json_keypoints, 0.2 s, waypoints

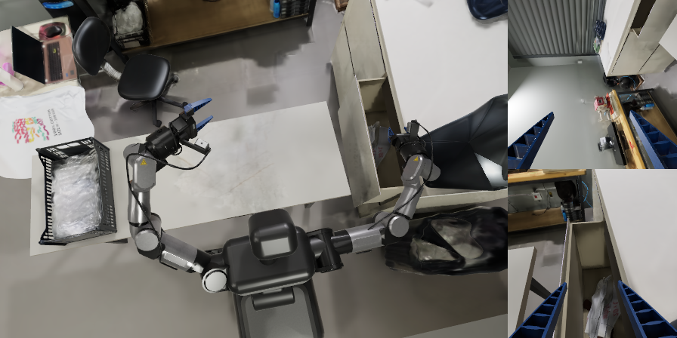R 445 -703 219, 82 -12 -56, -15 -99 0, 67. L 509 100 630, 51 -84 -17, -9 15 -98, 101. Camera 11 -3 1570, 27 -1 -96, -18 -98 -4
{"right": {"points": [346.5, -688.1, 286.3, 451.4, -659.6, 219.4, 438.7, -745.4, 219.3]}, "left": {"points": [447.6, 201.2, 651.2, 503.6, 109.3, 570.9, 514.5, 91.3, 689.6]}}

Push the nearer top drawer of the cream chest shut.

{"right": {"points": [352.7, -654.1, 281.3, 453.2, -631.5, 205.8, 440.5, -717.8, 213.9]}, "left": {"points": [447.7, 201.1, 651.1, 503.7, 109.3, 570.5, 514.7, 91.2, 689.6]}}
